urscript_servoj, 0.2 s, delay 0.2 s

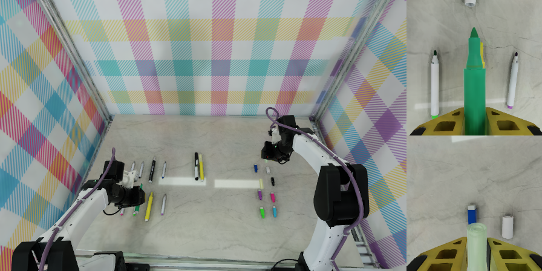R joints 4 110 85 -46 -13 11, 432 -240 99, 29 23 -93, -4 -97 -26, 13. L joints 2 70 40 -42 14 -6, 243 274 78, 28 -23 -93, 8 -96 26, 14. Camera -80 4 868, 63 3 -77, 3 -100 -2
servoj([0.0720, 1.9274, 1.4851, -0.7990, -0.2221, 0.1882]) # right
rq_move(218) # right
servoj([0.0422, 1.2305, 0.6951, -0.7398, 0.2528, -0.1049]) # left
rq_move(217) # left

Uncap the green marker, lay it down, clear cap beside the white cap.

servoj([-0.0431, 2.0563, 1.5129, -0.8645, -0.0242, -0.0504]) # right
rq_move(255) # right
servoj([0.4762, 1.2759, 0.7228, -0.7367, 0.1763, 0.4448]) # left
rq_move(255) # left
